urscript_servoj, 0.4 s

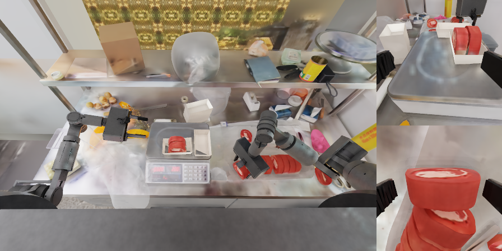R joints 133 -60 -137 -101 49 115 -50, 367 -274 59, 0 0 -100, 90 44 0, 96. L joints 67 68 79 73 -80 -91 -100, 522 215 194, 4 -95 -31, -100 -4 0, 96. Torso joints 147. Base. Camera 62 1 851, 58 0 -81, 0 -100 0
servoj([2.3200, -1.0557, -2.3972, -1.7669, 0.8485, 2.0128, -0.8763]) # right
rq_move(0) # right
servoj([1.1701, 1.1800, 1.3850, 1.2690, -1.4037, -1.5908, -1.7524]) # left
rq_move(1) # left
set_torso([0.147])
set_base([0.000, 0.000, 0.0000])

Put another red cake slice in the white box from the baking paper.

servoj([2.2909, -1.0461, -2.4281, -1.7204, 0.8170, 1.9278, -0.9019]) # right
rq_move(75) # right
set_base([0.000, 0.000, -0.0002])
